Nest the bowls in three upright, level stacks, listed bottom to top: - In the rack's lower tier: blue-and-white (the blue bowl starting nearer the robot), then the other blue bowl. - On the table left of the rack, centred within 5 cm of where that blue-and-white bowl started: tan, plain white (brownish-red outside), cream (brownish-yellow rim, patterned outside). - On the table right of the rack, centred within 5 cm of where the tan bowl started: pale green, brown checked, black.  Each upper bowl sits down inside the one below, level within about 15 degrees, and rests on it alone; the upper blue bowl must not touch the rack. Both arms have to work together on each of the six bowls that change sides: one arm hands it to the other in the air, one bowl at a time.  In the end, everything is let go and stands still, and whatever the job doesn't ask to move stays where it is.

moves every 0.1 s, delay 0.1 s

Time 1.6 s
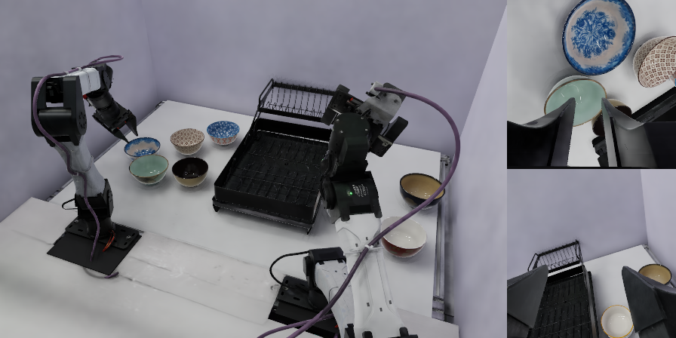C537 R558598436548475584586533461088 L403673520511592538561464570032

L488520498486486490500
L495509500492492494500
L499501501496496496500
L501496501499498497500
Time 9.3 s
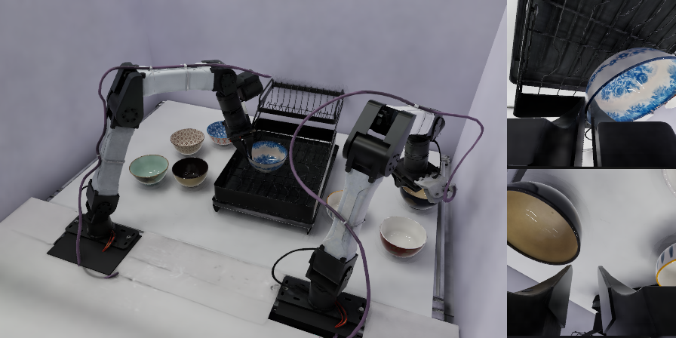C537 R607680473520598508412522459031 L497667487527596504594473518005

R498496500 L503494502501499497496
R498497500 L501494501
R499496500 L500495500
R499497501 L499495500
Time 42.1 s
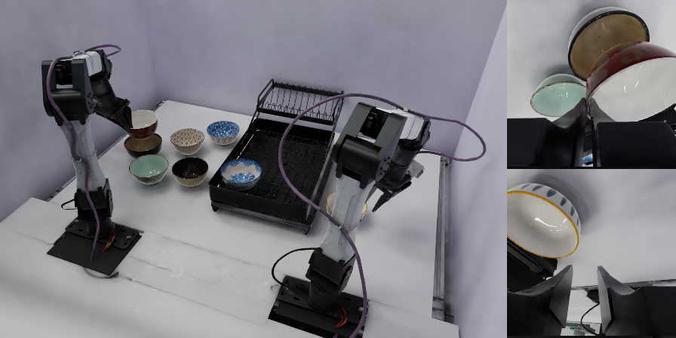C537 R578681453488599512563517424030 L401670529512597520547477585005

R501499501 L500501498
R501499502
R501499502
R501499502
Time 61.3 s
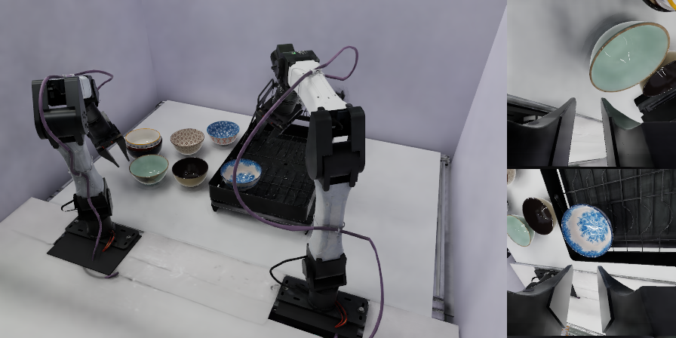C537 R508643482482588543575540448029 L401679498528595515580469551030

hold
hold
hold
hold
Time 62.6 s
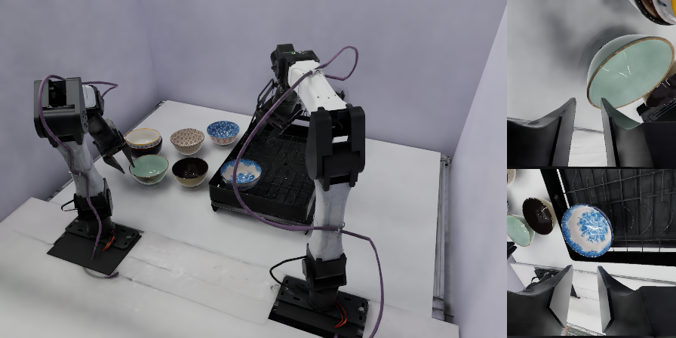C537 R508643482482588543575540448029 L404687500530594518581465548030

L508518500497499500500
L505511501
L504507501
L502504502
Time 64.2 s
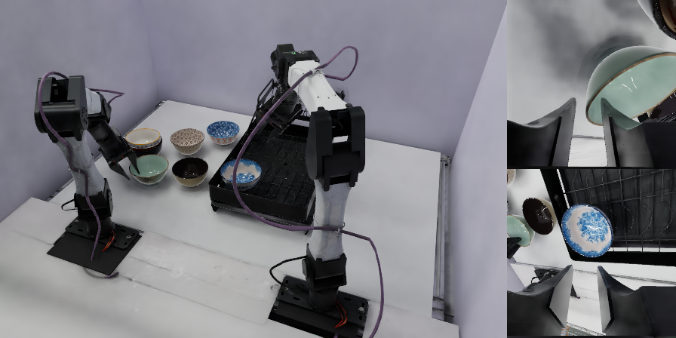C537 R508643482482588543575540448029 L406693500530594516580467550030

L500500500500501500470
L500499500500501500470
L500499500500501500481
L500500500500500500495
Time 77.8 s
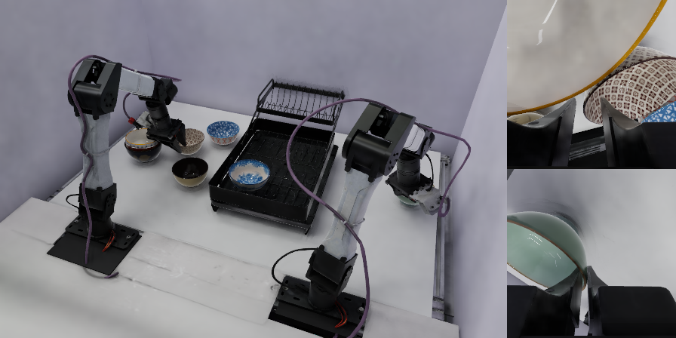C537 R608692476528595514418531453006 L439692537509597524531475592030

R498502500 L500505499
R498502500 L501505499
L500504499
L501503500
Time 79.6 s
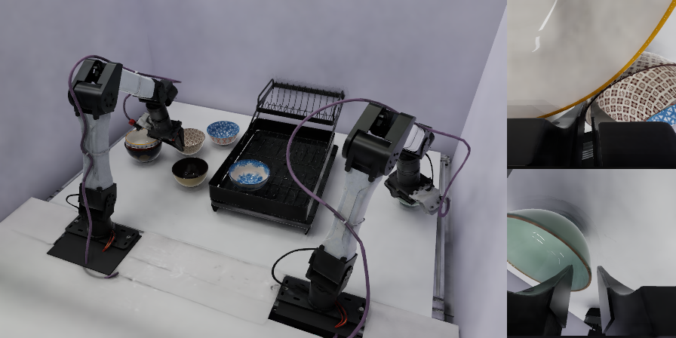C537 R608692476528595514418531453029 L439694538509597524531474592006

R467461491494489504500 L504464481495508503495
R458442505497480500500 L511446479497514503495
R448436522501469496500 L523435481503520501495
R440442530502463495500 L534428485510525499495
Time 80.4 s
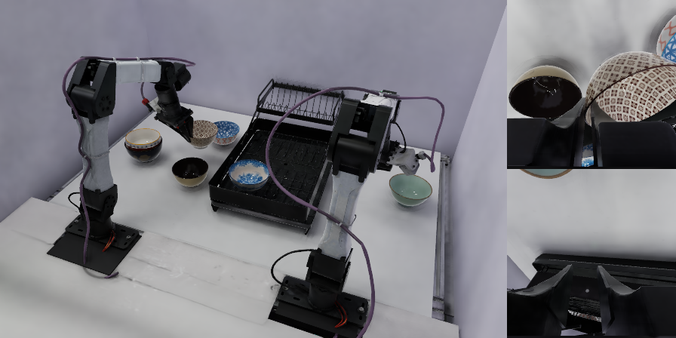C537 R579673486520596521451528417029 L450675525511598519560478577006

R434460508501459495500 L539451475513530497495
R433458504502459495500 L540452474513531496495
R433458499503459495500 L540454473514531495495
R433459495503459494500 L541455473514531494495
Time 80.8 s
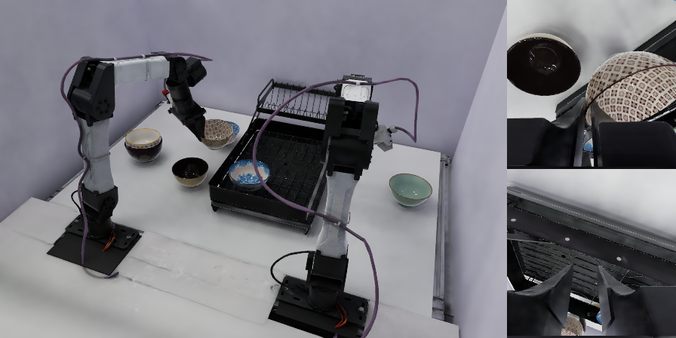C537 R557666492513595527490528405029 L461668514516597520581476554006

R434460490504458494500 L541459472514531493495
R435460486504458494500 L541460471514531493495
R438461481505458495500 L541462470514530492495
R439460478505458495500 L541463468514530491495
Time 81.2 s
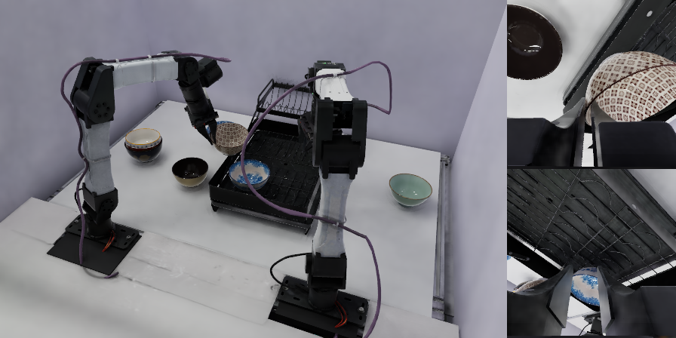C537 R535657491504595532532529410029 L471664503522596519593474524006

R441460474506459495500 L536465473512524490495
R442460473507460495500 L531466480510518489495
R452464476508468497500 L523467492508511489495
R463467481508476499500 L518472496506507490495
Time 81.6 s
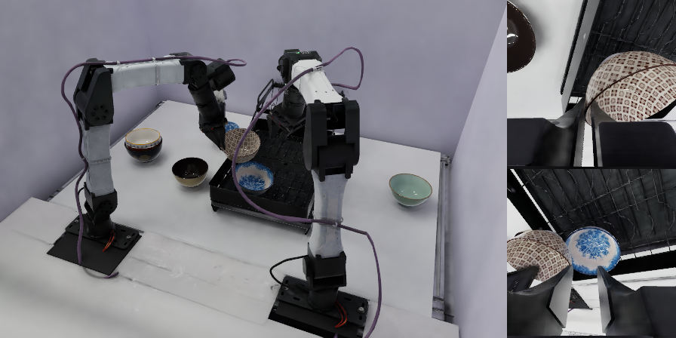C537 R515649485494594535566530431029 L478662494527594519596472501006

R482474488507487500500 L515474497505505490495
R494480494506494500500 L515474498504504490495
R500484497505498500500 L515475498504504490495
R501484498505499501500 L515475498504504490495
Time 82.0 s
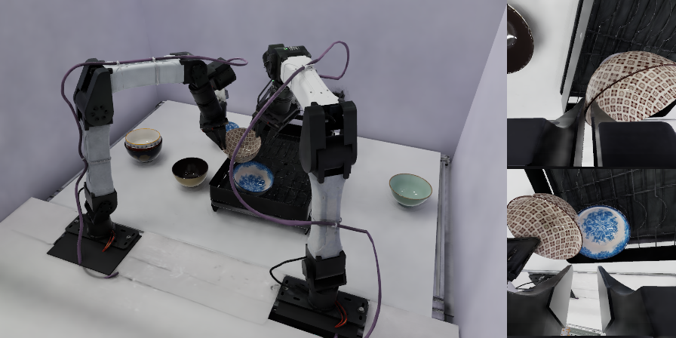C537 R507646482489593536576531442029 L478662494527594520596472499006

R501484498505499501500 L514476498504503491495
R501484498505499501500 L512479499503502491495
R501485498505499501500 L508485502502500494495
R501489499504499501500 L503494505502499497495
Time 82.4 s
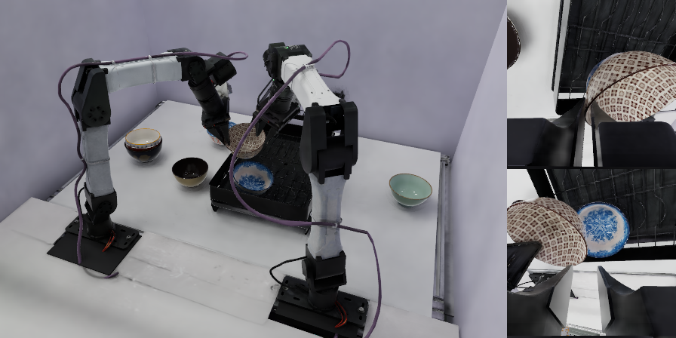C537 R507644482489592537576532444029 L482656492535591520594465494006

R500495500 L499501506
R500501502 L498504505
R500503502 L498505504
R500504502 L497505503
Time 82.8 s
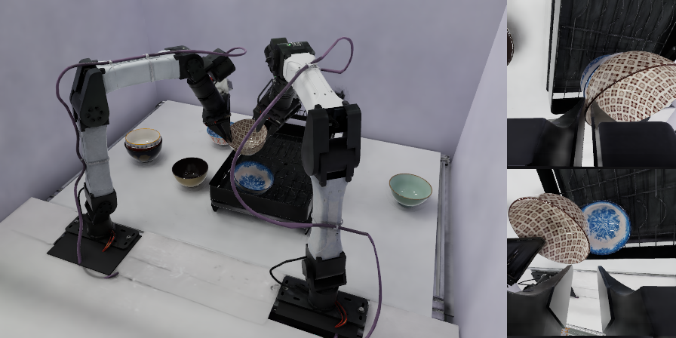C537 R508641481488591540576534445029 L483654492538590521593463493006

R500504502 L497505503
R500504502 L497505502
R500504502 L498505502
R500503502 L498505501
R500503502 L498505501
R500503502 L498504500
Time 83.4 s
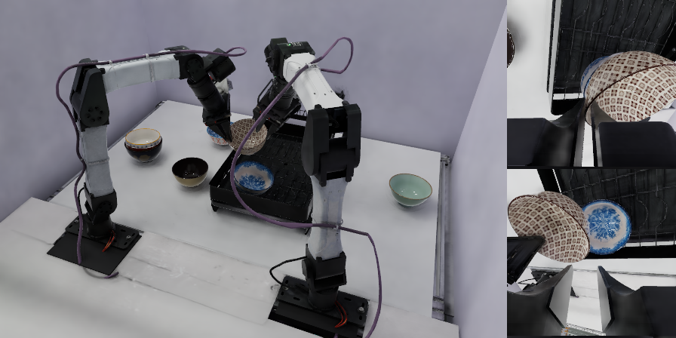C537 R507641481488591540576535446029 L483654492538590522593463493006

R500503502 L498504500
R500503502 L499503500
R500503502 L499502500
R500501501
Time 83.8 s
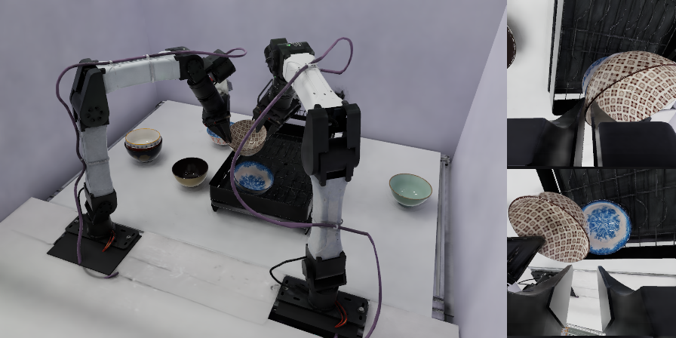C537 R507641481488591540576534445029 L483655492537590522593464494006

R500501501
hold
hold
hold
hold
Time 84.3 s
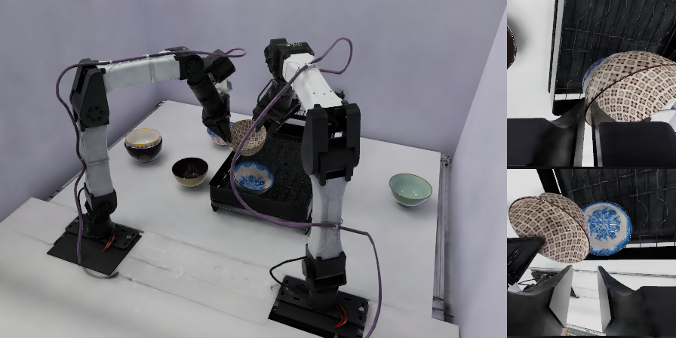C537 R507641482488591540576534445029 L482655493537590522593464494006

hold
R498505508503501500500
R496510516507501500500
R494520517507501499500
R493525516506501499500
R495522509504501498500
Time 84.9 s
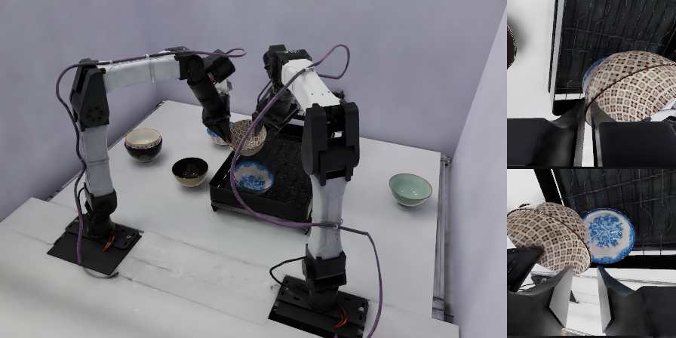C537 R506647485488590541576535446029 L482655493537590522593464494006

R496517503502500498500
R498507501
hold
R499497500
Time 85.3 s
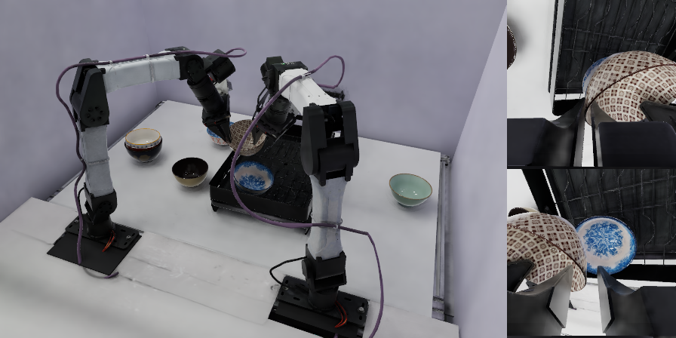C537 R506654486488591541577534446029 L482655493537590522593464494006

R500498499
R500498498
R500498498
R500497498
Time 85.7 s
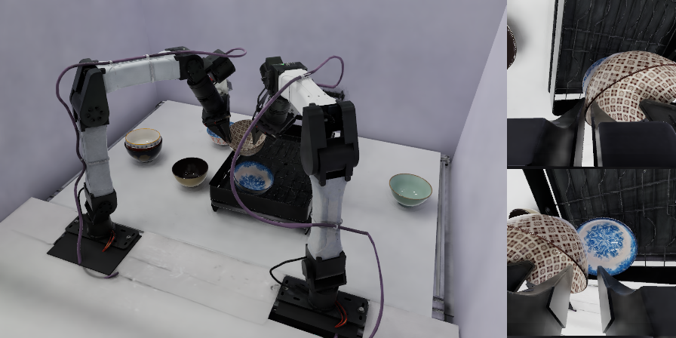C537 R505654486489590541577534447029 L482655493537590522593464494006

R500496499
R501496499
R501496499
R500497499
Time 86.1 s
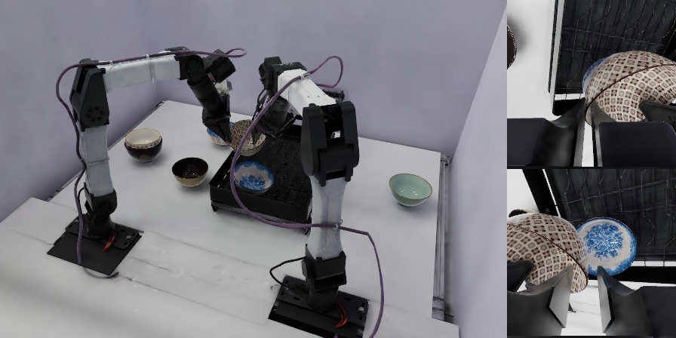C537 R505654486490590542577534446029 L482655493537590522593464494006

hold
hold
hold
R500501500499500500470
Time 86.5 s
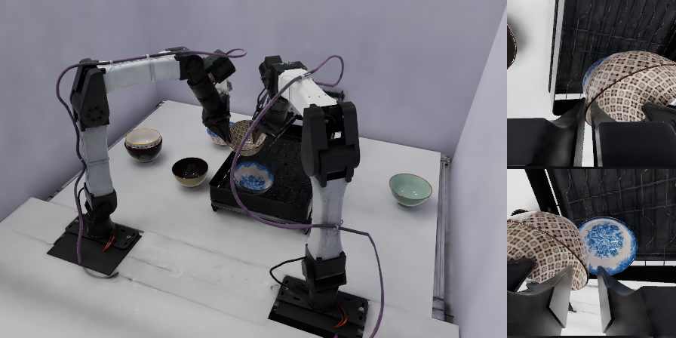C537 R505653486489590543577535447029 L482655493537590522593464494006

R500501500499500500470
R500501500499500500481
hold
hold
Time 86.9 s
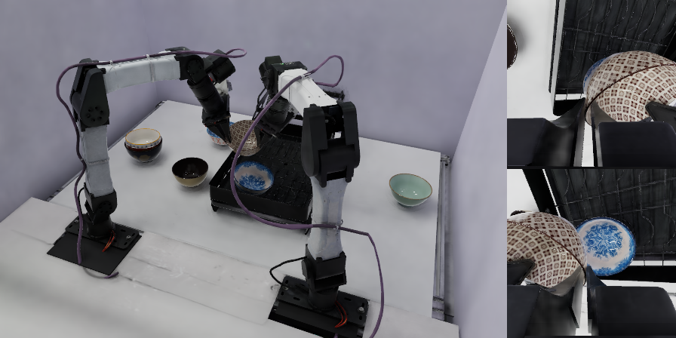C537 R506653486490590543577534446004 L482655493536591522593464494006

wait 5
L500500500500500500526
L500499500500500500526
L487491491497501504523
R499497502 L474483482495503508500
R498495503 L463463484496507508500
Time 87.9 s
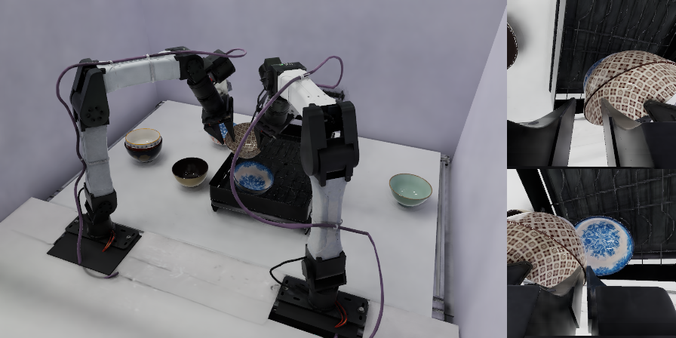C537 R506654485491591540577532445004 L481655492535591521593465494030

R498495503503500501496 L456447488497511506500
R511494501502502502496 L451467511499514505500
R523493498501504503496 L448497530499515506500
R546495499500516505496 L443534535495514510500
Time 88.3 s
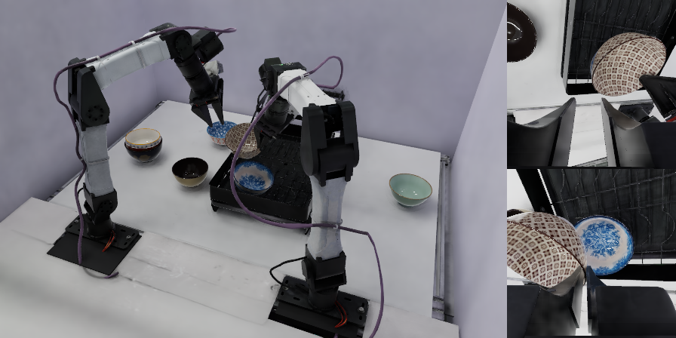C537 R506654485490591540577532445004 L472641495536591520593466489030

R566497498499526505496 L443552533493514510500
R575500497498535505496 L445561524490515508500
R572502497498539506496 L448563522491515505500
R566506496497540507496 L449564516491512502500
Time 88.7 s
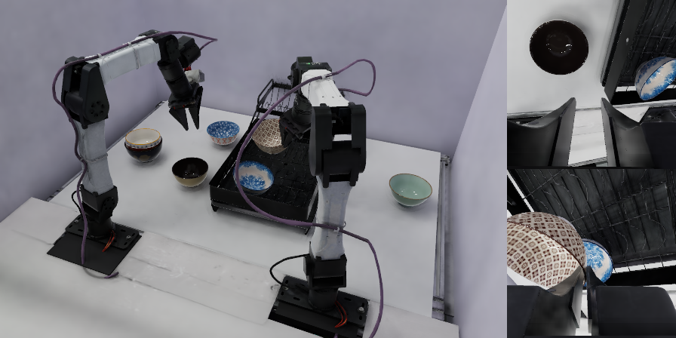C537 R526653487496591541559535427004 L453655507527596511596474486030

R563509495497540507496 L450565511491510500500
R562509494497541507496 L461558499490506500500
R563509494497542506496 L472550490489503501500
R563510493497543506496 L488531489492503500500
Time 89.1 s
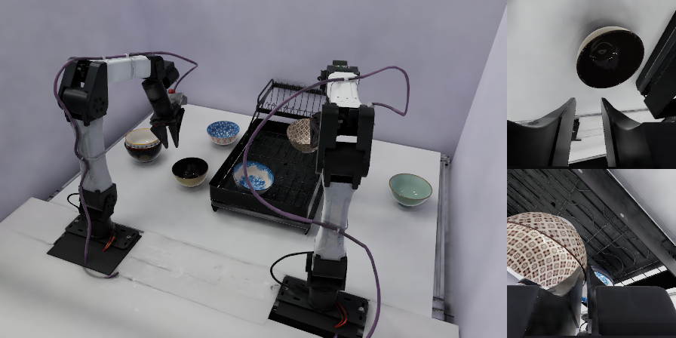C537 R544655487504592539528536411004 L437672511524597501596476487030

R564513492497543506496 L497516491495503499500
R565516491496543506496 L501506494497503498500
R565519491496543506496 L500504493497503498500
R566519490496543506496 L499504491496502499500
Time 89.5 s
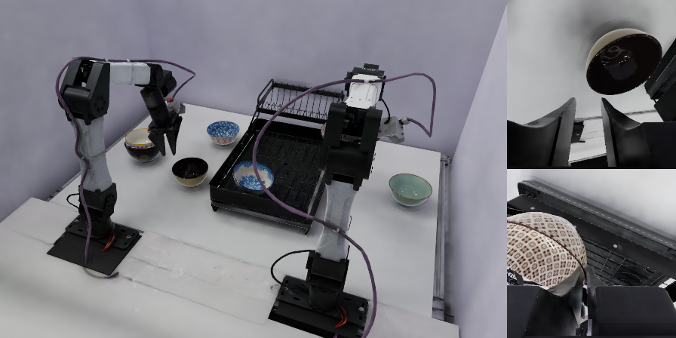C537 R566656486514593535483537409004 L435679510524597498596476487030

R567516490497543505496 L499504491496502499500
R569513490499543504496 L499503491496502500500
R570511489500543502496 L499502493497501500500
R570515487501542501496 L499501495
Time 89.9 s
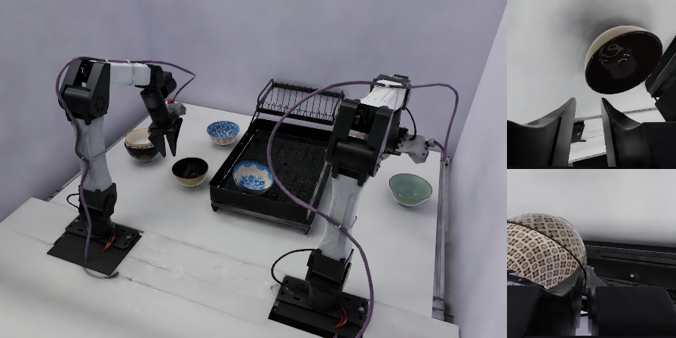C537 R585662483519595525445531422004 L435679509525597496596475485030

R570519486502540500496 L499501497
R555525485500530500496 L499501498
R540529486498521500496
R522522490497511499496
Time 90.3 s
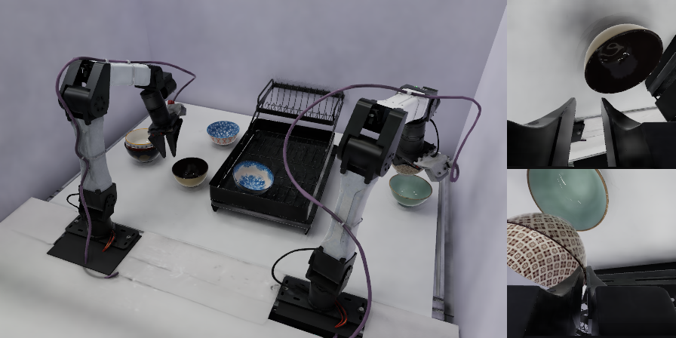C537 R604668478523596518421529447004 L435679509525597496596474485030

R509517493497506499496
R504513493497504499496
R504511492497503499496
R503511492496503499496
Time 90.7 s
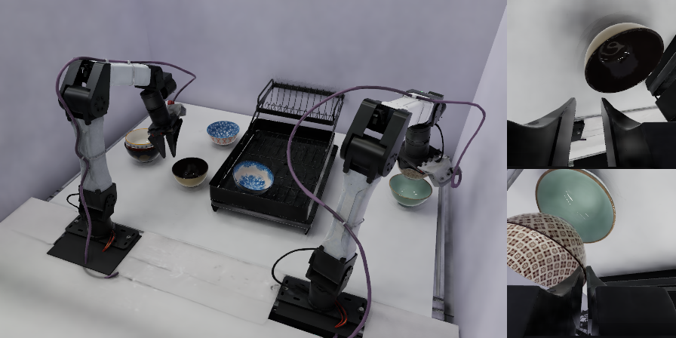C537 R607670478524596517418529451004 L435680508525597495596475485030

R503511491496503499496
R503509492497503499496
R503506494497502499496
R503502497
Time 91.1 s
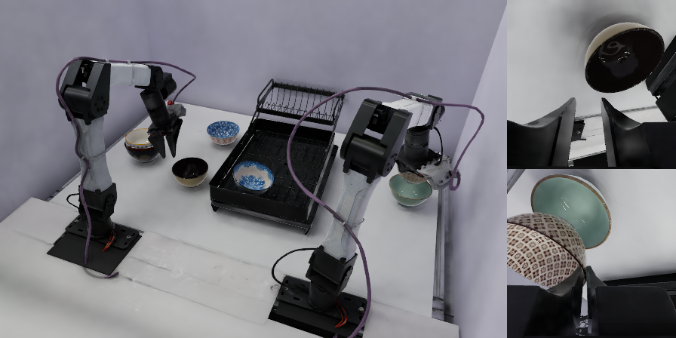C537 R607672477524596514417528452004 L435680508525597495596475485030

R503499499
R502499499
hold
hold
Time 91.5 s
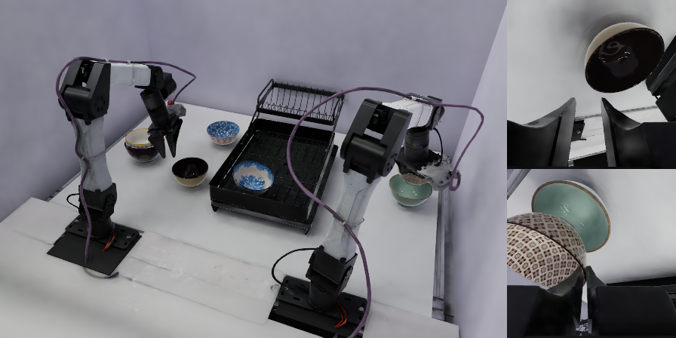C537 R607673476525596513417528452004 L435680508525597495596475485030

hold
R500505501 L503507504502500499500
R500511502501499501496 L506513508504499499500
R499521501500500502496 L509522508504499499500
R498529499499499504496 L512527509505499498500
R497533499498499504496 L512528507504499499500
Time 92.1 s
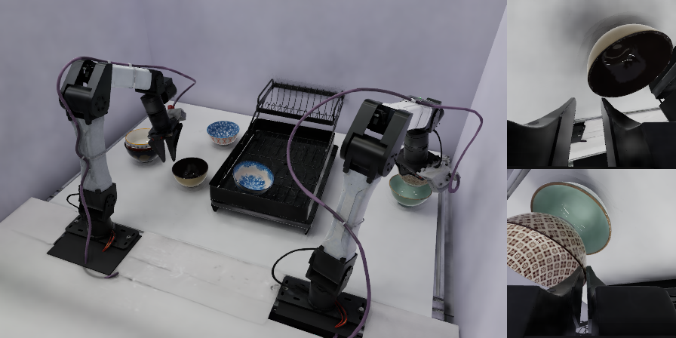C537 R608675476525596513417529452004 L434684508524597494596475486030

R497532500499499504496 L512526505503500499500
R495526499499499503496 L511520503502500499500
R494521498499499503496 L509515501502501500500
R495513499 L507508501
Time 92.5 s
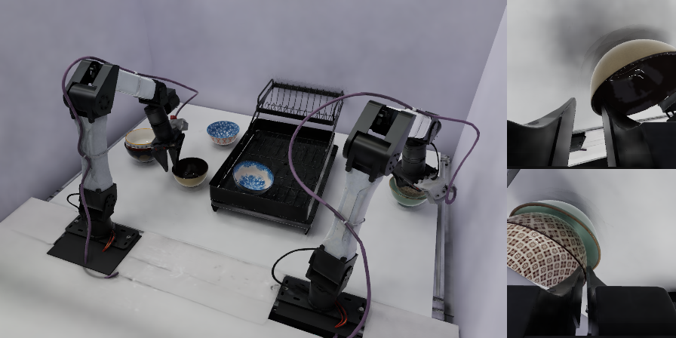C537 R607684475523597510416525452004 L435692507524597492596475487030

R496508500 L507503503
R496505500 L506500504
R496505500 L506500504
R496505500 L505500504
